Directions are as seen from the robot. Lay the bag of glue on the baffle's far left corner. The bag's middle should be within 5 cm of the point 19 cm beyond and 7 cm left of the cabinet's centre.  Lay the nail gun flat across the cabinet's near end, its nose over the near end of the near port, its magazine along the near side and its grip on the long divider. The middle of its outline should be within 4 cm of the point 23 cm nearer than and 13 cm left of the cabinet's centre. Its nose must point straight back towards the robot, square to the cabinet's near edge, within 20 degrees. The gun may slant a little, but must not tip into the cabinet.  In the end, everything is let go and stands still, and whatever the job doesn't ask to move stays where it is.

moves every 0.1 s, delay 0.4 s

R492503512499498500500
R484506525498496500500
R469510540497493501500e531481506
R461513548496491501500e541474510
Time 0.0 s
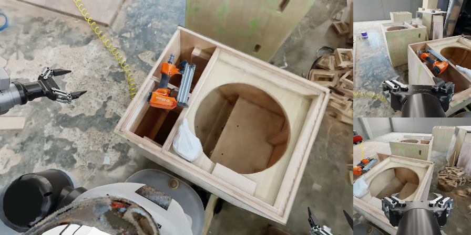C572 R608672234506560580600501491101e541632110 L415671336562559552564500423101e351631209

R452518547494490502500
R450518545495490502500
R447518541495490501500e547483524
R445518538495490501500e550479529
R441521532492486502500
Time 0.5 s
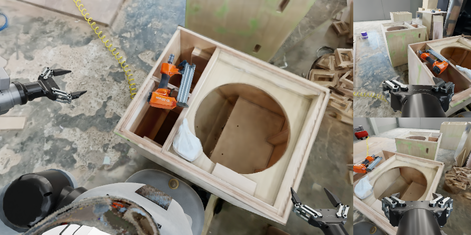C572 R599675248501563578600501498101e552627113 L415671336562559552564500423101e351631209

R440521529490483503500
R441521526490481503500
R442521523489479502500
R443522519489480502500
R442522516489481502500
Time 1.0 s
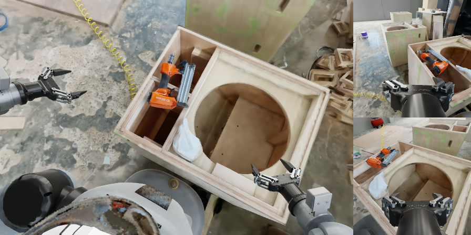C572 R573685269486570569599504516101e577620127 L415671336562559552564500423101e351631209

R444521512488482501500
R447520511490482500500
R458517507493487501500e507471576
R469513504494491501500e499473558
R489507503497496499500
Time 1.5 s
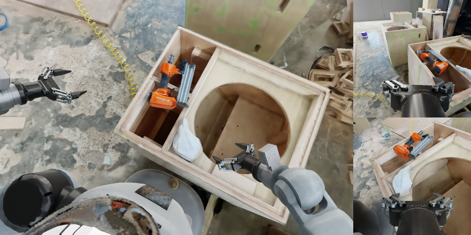C572 R538697280459581542585517550101e604614167 L415671336562559552564500423101e351631209

R498502502
hold
hold
hold
R492510508
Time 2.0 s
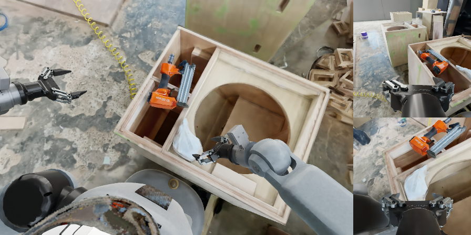C572 R521703282452584525574524562101e607603199 L415671336562559552564500423101e351631209

R483519515
R476528516e492497552
R475532517e489498556
R481533511
R485530507
R489523504
R491517503e492503521
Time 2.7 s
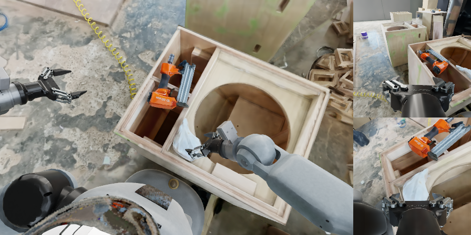C572 R514710289451583527575524562101e606603212 L415671336562559552564500423101e351631209

R491514504e492500520
R493514503
R496509502500500500460
R500505501500501500460
R502503501500501499460
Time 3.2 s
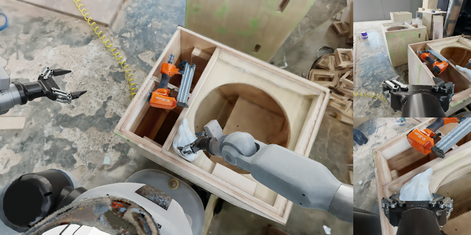C572 R508722292451583526575524562101e602606226 L415671336562559552564500423101e351631209

R503503501500500499460
R503503501500500499460
R503503501500500499460
R505493501
R507482501
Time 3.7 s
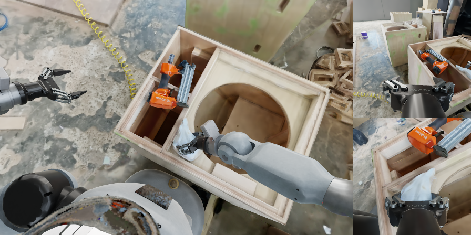C572 R505724293451583526574525562091e600607230 L415671336562559552564500423101e351631209

R507469501
R504462501
R503466502e498471488
R502472502e495472493
R502485500
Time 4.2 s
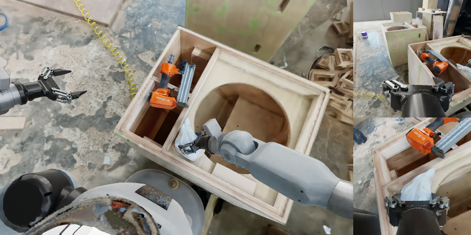C572 R508720293452584525575524562090e601604228 L415671336562559552564500423101e351631209

R500495499
hold
hold
hold
hold
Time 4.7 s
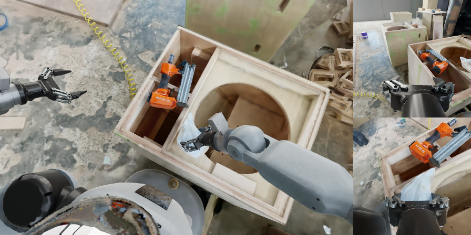C572 R510708293452584526575524562090e600594223 L415671336562559552564500423101e351631209

R509498511500506500490
R519497522500513500490
R533495539501521500490
R539494547501525500490e499496500
R541495551501527500490e497497506
R540496550500527499490
R537497549501527499490
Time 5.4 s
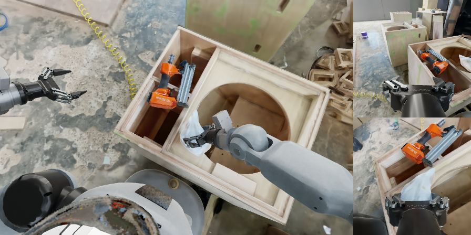C572 R513708297454584529580524555090e601594222 L415671336562559552564500423101e351631209

R533498548501527499490
R532499550500525500490
R533499555501523500490
R533500560501524499490
R529502561500525499490
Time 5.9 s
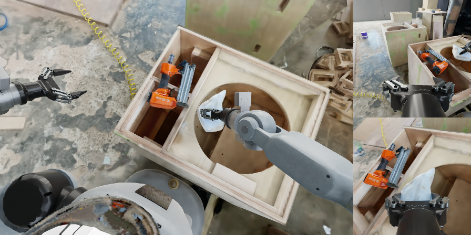C572 R535705323477584549597524505090e599594226 L415671336562559552564500423101e351631209

R525503563501526500490e482532540
R525504564501528500490e480541540
R520510553501525501490
R515512544501521500490
R512523526500512500490e484538519
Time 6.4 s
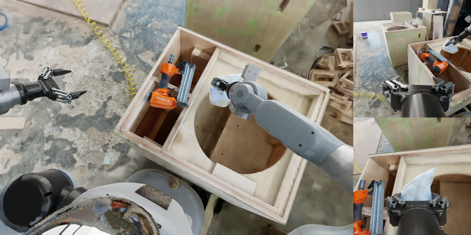C572 R548706348498584554591524466090e593598240 L415671336562559552564500423101e351631209

R506531514500504500490e494544507
R503534502
R500527500
R498517502
R500515501e499518499
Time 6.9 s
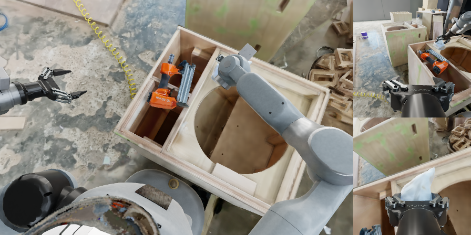C572 R558713373519583552572524435091e582616257 L415671336562559552564500423101e351631209

R500508501e500514498
R499504500
hold
hold
R501500500500500500514
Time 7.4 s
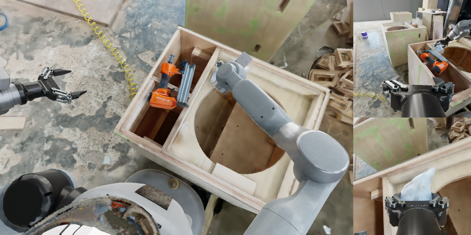C572 R558723373519584551572524434091e581627258 L415671336562559552564500423101e351631209

R501500500500500500511
R500500500500500500509
hold
hold
hold
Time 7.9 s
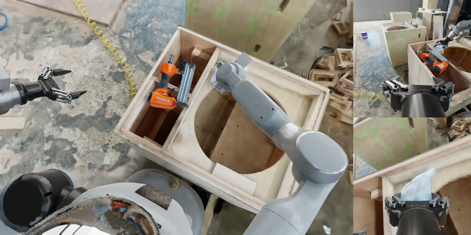C572 R558724373519584551572524434094e581628257 L415671336562559552564500423101e351631209

hold
R497489492
R494476485
R491464481
R489459479
R493460474501497500500e522488475
R499462470501495500500e525492469
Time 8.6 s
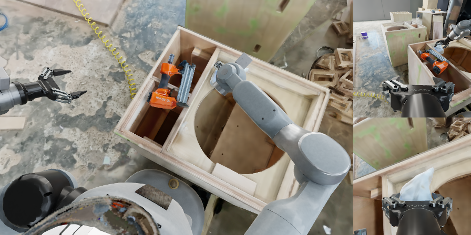C572 R558722371519584550571523434100e583627256 L415671336562559552564500423101e351631209

R511469460500490501500
R521472453500485501500
R530473450501485500500
R529475449501484500500
R528476449500484500500
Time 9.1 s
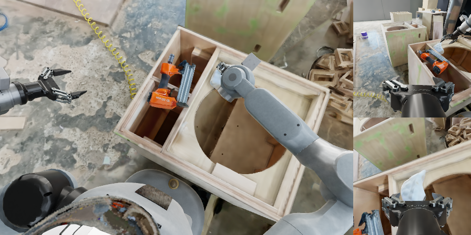C572 R557704357517584552575523438100e593619243 L415671336562559552564500423101e351631209

R530476451500485500500
R522481463500489500500
R517487473500493500500
R506493486501496500500
R503497496
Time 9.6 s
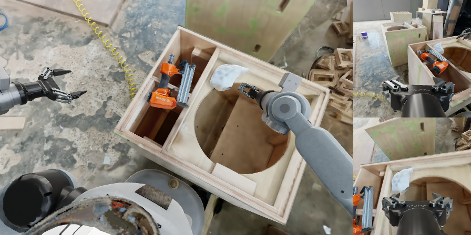C572 R572691332501584554589524462100e607613210 L415671336562559552564500423101e351631209

R497499500e500495501
hold
hold
R498499500
hold
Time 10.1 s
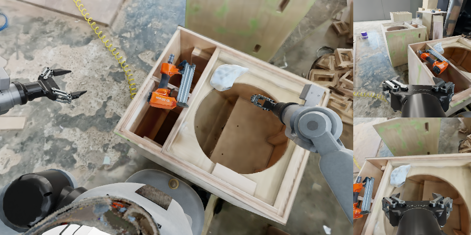C572 R578687322496584555592524470100e608612195 L415671336562559552564500423101e351631209

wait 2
L513504504499497502500
L526508507498494504500
L549512507496492505489e489493529
L559516508495490507489e482472551
L566521502494490508484
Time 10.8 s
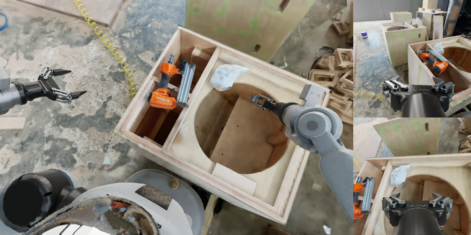C572 R578687322496584555592524470100e608610195 L416671337560560552566500425101e350631211

L566522500494489509490
L568524496492486511486e503479634
L573525492491483513490e529478670
L575529486489479516486e570479698
L579535479486475518491e616482706
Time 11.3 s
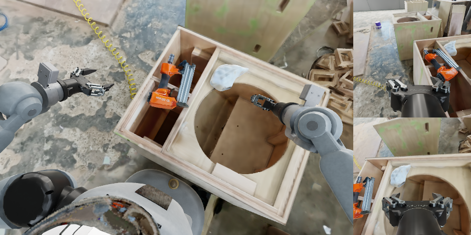C572 R578687322496584555592524470100e608610195 L437678343543569558579502439087e346625234

L577539470484473521487e659461690
L572537466484472524491e691429649
L554528471488476523491e674427593
L538516482494480519495e641439547
L521505496499490510500e575469515
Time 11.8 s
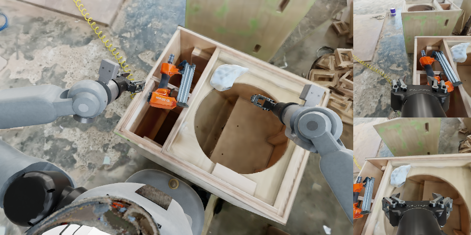C572 R578687322496584555592524470100e608610195 L463683346524576560590505457069e355618286

L505500505501497503500
L498500503
hold
hold
hold
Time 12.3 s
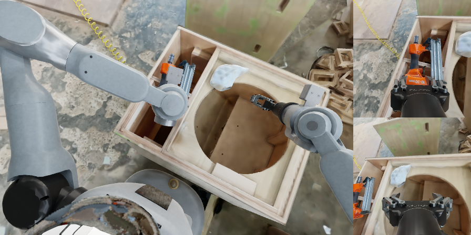C572 R578687322496584555592524470100e608610195 L487694335488587547596522484057e416596326

hold
L500509510
L500517520500501500500
L498526527
L498529530500501500500e500505501
L496530524e503505502
L495526519
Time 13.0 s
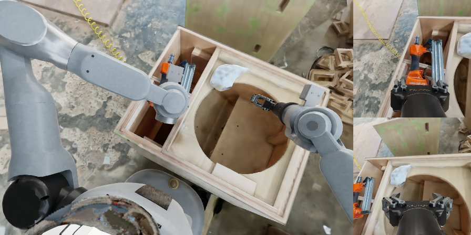C572 R578687322496584555592524470100e608610195 L487696338487587548596523484057e416597326

L497521512
L498516508
L500508504500500500460
L500504501500500500460
L501501500500500499460
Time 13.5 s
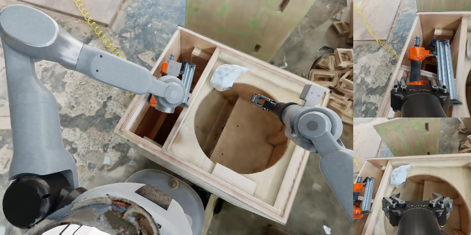C572 R578687322496584555592524470100e608610195 L486709349488587548596523482057e416601327

L501501500500500499460
L501501500500500500460
L501501500500500500460
L501492500
L501484500
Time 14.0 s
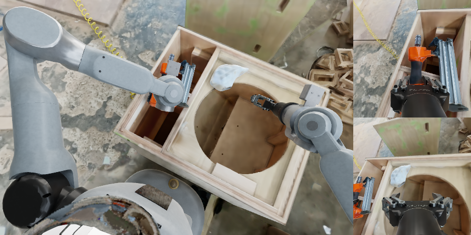C572 R578687322496584555592524470100e608610195 L485712352487587548596524483042e417602327

L501476500
L504470505
L506469505
L504472504
L504481504
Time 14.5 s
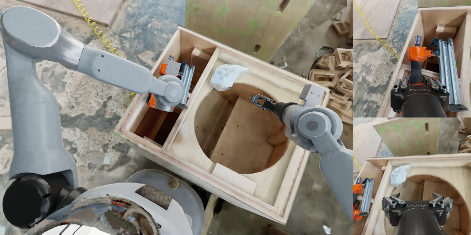C572 R578687322496584555592524470100e608610195 L484711350486588546595525482042e416601327

L504488505
L503492504
L503492504
L503492504
L503492504
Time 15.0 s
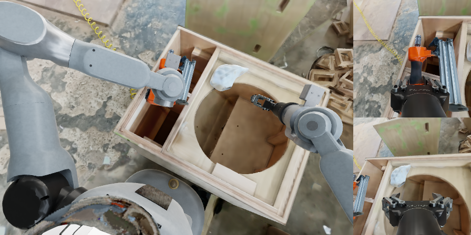C572 R578687322496584555592524470100e608610195 L484702350486588546595524482042e413597325

L503494504
L502497502
L501498502
L501498501
hold
hold
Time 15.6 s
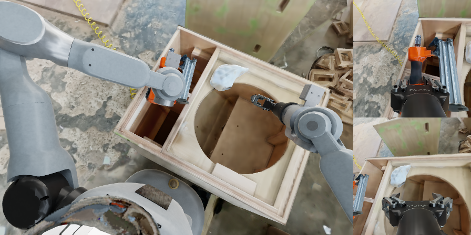C572 R578687322496584555592524470100e608610195 L485701351487587547596524483042e413597325

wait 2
L501500494499506500490
L502500488499512500490
L504502477498521500490
L504503470498526500490
L503503465497528500490
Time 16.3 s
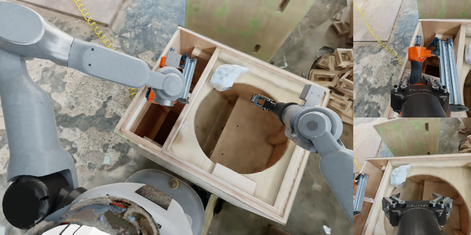C572 R578687322496584555592524470100e608610195 L485700351488587548595524481042e412596325

L503503465497529501490e475493489
L503503465498528501490e475495489
L503503465498528501490
L503504464497528501490
L503503465497528501490
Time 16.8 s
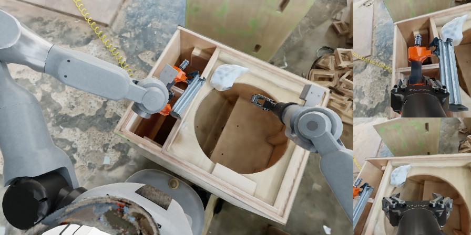C572 R578687322496584555592524470100e608610195 L488699340509588547579522443042e401595321

L503502466497528501490
L502502466497527500490e484488486
L502503465497527500490e490483487
L501503466497528502490
L501504465496528502490
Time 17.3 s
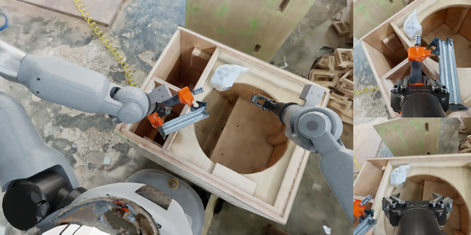C572 R578687322496584555592524470100e608610195 L492700324530589534539521410042e389594315

L503503467497527501490
L502505471497526500490e513475497
L502506473496526501490e522468499
L498515479498517502490
L499523484498508501490
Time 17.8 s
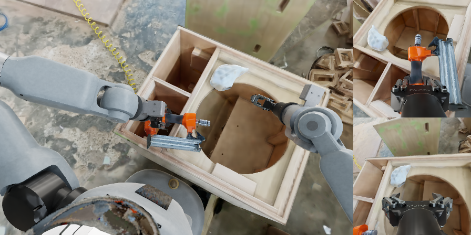C572 R578687322496584555592524470100e608610195 L494700307541590512488519403042e384590310

L498527486497504501490e522501513
L497527491e522501512
L497521497
L497516496
L498509494
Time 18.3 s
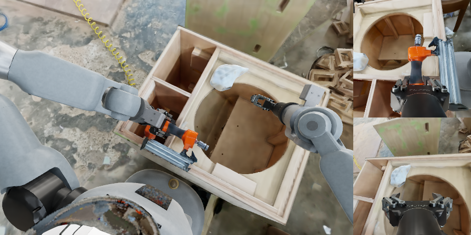C572 R578687322496584555592524470100e608610195 L496704298543590497458518411042e391583312

L497505494
L498503494
L498503494
L498503494
L498503494
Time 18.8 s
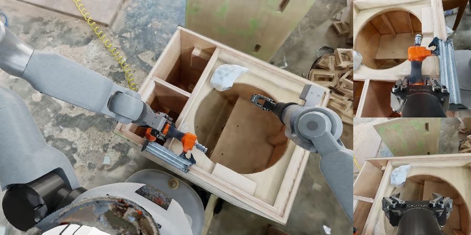C572 R578687322496584555592524470100e608610195 L496712298543590496456517412042e398584316

L498502495
L499501497
L499500498
hold
hold
L500500499500500500515
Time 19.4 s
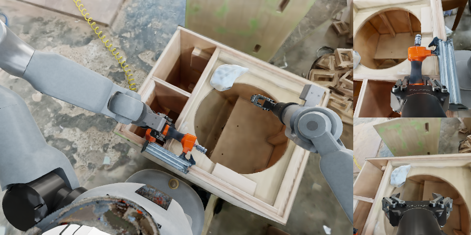C572 R578687322496584555592524470100e608610195 L496713297542591495456516411042e398585316

L500500499500500500515
L499500499500500500513
L497503501
L497503501
L498502501
L498502501
L493489501
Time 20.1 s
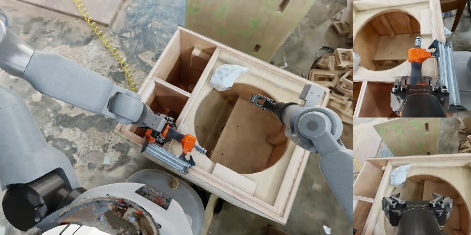C572 R578687322496584555592524470100e608610195 L496712296543590495456516411056e398585316

L488477502
L485467502
L482464502
L476466509e460486461
L470469515e458491456
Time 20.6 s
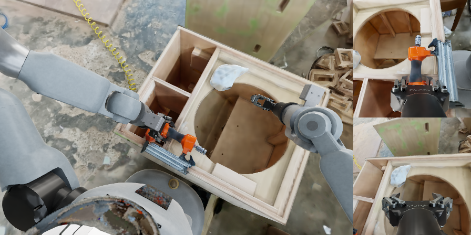C572 R578687322496584555592524470100e608610195 L494710297542590495457515411056e394583313

L464474522
L461477527
L468482524
L477487519
L488494510
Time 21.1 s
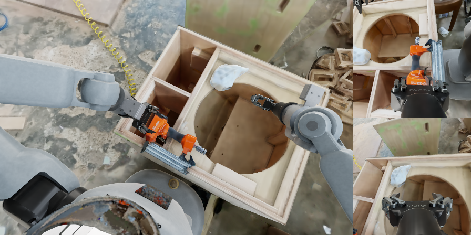C572 R578687322496584555592524470100e608610195 L483694300542591495456515412056e376577296

L496498504
hold
hold
hold
hold
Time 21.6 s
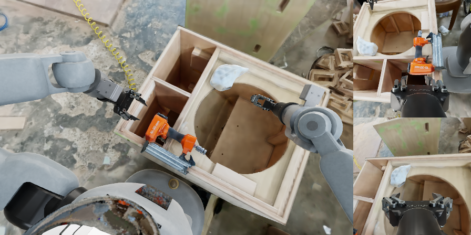C572 R578687322496584555592524470100e608610195 L469686310542590495457516411056e363578281

hold
hold
hold
hold
hold
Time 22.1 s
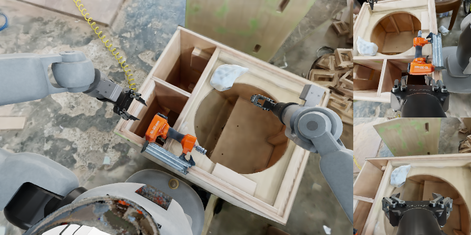C572 R578687322496584555592524470100e608610195 L469686310543590495457516411056e363578281

hold
hold
hold
hold
hold
